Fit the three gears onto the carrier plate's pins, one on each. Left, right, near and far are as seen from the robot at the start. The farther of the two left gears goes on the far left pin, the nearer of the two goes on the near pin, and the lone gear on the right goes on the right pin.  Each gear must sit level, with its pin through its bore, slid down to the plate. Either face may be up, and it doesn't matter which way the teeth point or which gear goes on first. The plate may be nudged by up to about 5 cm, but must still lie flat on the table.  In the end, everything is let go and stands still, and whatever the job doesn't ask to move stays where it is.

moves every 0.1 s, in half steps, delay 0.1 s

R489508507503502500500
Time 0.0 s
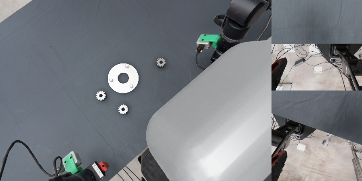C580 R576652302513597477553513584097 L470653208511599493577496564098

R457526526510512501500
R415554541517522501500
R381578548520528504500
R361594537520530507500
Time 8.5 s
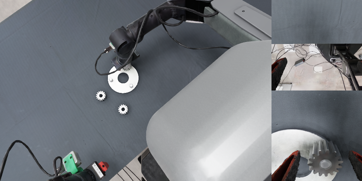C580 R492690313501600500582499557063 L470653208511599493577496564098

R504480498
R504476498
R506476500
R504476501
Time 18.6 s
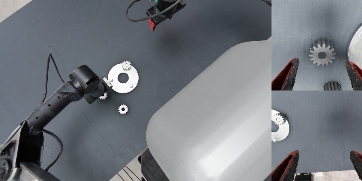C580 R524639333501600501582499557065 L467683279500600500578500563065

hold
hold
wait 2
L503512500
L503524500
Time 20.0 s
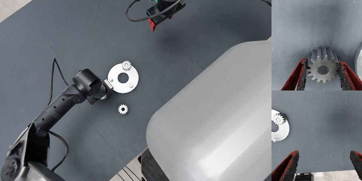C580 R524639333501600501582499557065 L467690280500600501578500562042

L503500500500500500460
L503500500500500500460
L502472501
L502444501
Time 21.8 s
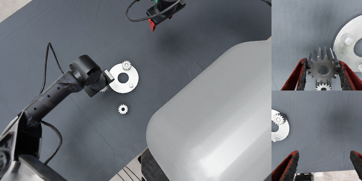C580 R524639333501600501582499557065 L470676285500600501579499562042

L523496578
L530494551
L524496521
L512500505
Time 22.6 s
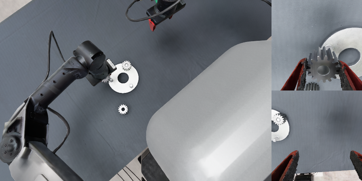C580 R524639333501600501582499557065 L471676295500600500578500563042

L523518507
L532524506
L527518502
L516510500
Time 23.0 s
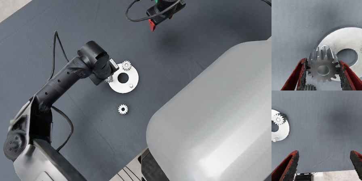C580 R524639333501600501582499557065 L474678296500600501578500562042

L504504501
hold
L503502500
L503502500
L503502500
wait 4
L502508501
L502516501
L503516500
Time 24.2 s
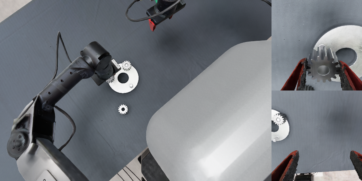C580 R524639333501600501582499557065 L475680296500600501578500562042

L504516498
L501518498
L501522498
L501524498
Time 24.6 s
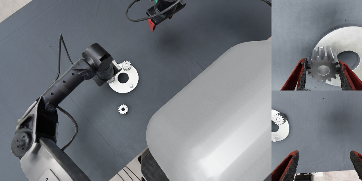C580 R524639333501600501582499557065 L475682296500600500578500563042

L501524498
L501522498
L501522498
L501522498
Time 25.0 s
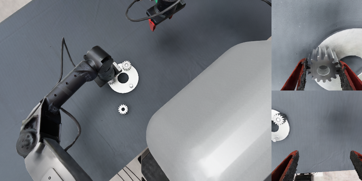C580 R524639333501600501582499557065 L475687296500600500578500563042

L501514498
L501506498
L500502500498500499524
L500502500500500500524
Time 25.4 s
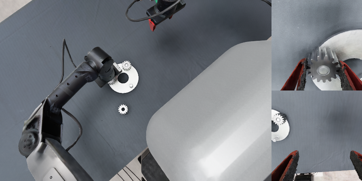C580 R524639333501600501582499557065 L475688296500600500578500563043

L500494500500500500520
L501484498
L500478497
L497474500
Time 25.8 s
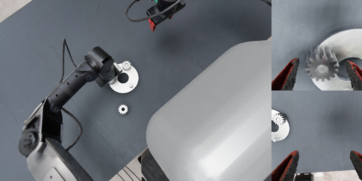C580 R524639333501600501582499557065 L476688296500600501578499562064

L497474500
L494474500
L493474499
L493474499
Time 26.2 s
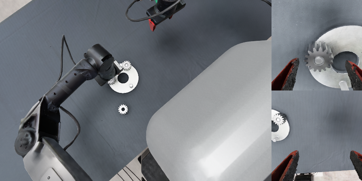C580 R524639333501600501582499557065 L477684297501600501579499562064

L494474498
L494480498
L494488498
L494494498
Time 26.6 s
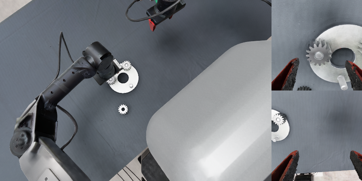C580 R524639333501600501582499557065 L477680297501600501579499562064

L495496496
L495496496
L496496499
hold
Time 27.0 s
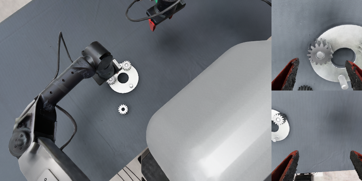C580 R524639333501600501582499557065 L476680296500600501578499562064

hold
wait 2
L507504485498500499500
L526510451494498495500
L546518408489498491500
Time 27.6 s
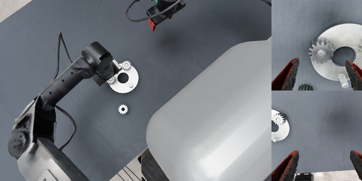C580 R524639333501600501582499557065 L477679295500600500578500563064

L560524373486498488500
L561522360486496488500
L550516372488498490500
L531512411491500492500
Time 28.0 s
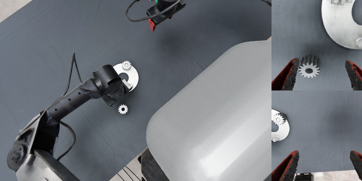C580 R524639333501600501582499557065 L488681273507600493576499565064

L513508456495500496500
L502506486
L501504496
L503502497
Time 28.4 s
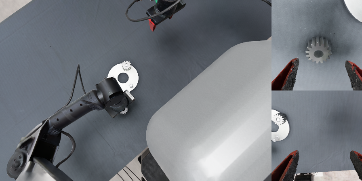C580 R524639333501600501582499557065 L490682265509599490576500565064

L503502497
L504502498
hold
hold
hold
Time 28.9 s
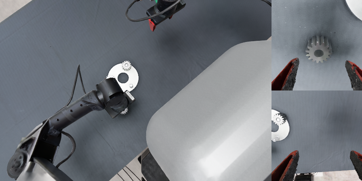C580 R524639333501600501582499557065 L491682264509599490576500565064

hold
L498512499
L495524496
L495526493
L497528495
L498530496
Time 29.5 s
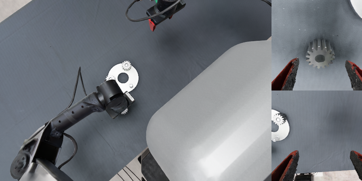C580 R524639333501600501582499557065 L490686264509599490576499565064

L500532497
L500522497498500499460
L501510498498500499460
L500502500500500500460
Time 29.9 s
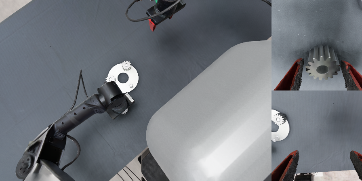C580 R524639333501600501582499557065 L490690263509599490576500565047

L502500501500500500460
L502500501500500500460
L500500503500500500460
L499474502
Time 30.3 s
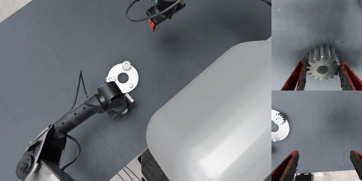C580 R524639333501600501582499557065 L490690263509599490576500565042

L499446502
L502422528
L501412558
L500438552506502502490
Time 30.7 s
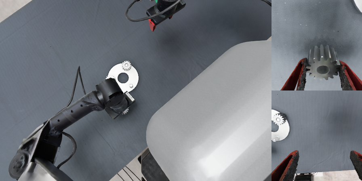C580 R524639333501600501582499557065 L491682264510599487575501566042

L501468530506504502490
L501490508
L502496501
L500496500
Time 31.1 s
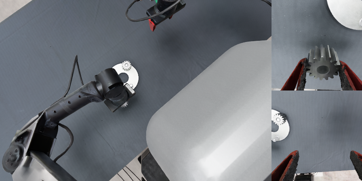C580 R524639333501600501582499557065 L491677269509599490576500565042

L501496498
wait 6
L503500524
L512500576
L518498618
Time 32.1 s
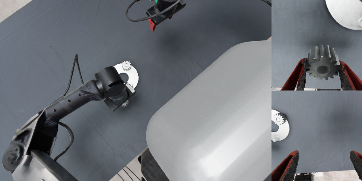C580 R524639333501600501582499557065 L491677272509599489576500565042

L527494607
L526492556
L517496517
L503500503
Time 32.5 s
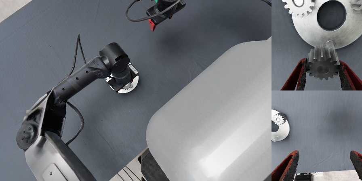C580 R524639333501600501582499557065 L494676287509599490576500565042

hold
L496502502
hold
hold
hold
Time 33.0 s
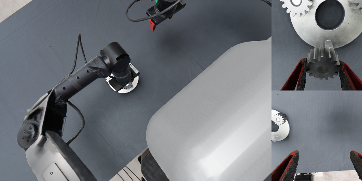C580 R524639333501600501582499557065 L494676288509599489576500565042

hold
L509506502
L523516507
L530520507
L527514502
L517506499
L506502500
